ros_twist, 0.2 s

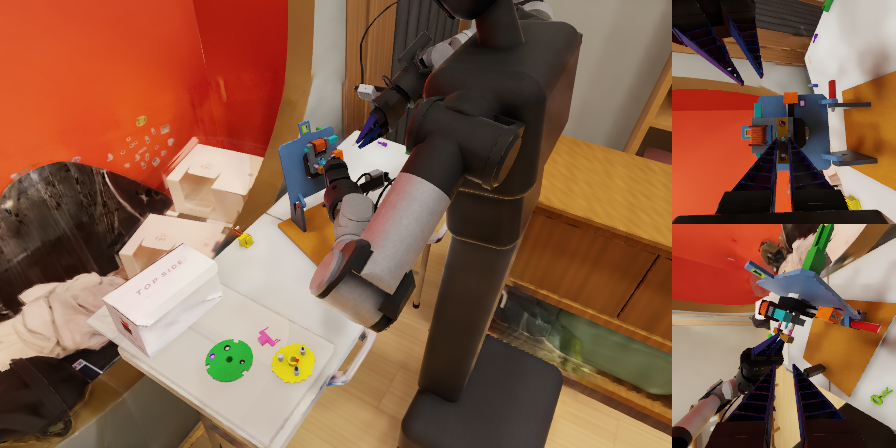R 314 -60 272, 34 80 -50, -1 -53 -85, 25. L 351 23 229, 62 -76 -20, -21 9 -97, 16. Camera -172 843 942, 38 -62 -68, -85 -53 0

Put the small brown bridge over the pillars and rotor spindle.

right_twist: {linear: {x: 0.000, y: 0.000, z: 0.000}, angular: {x: 0.00, y: 0.00, z: 0.00}}
right_gripper: {position: 0.026}
left_twist: {linear: {x: 0.014, y: -0.010, z: -0.001}, angular: {x: 0.07, y: -0.03, z: -0.01}}
left_gripper: {position: 0.000}
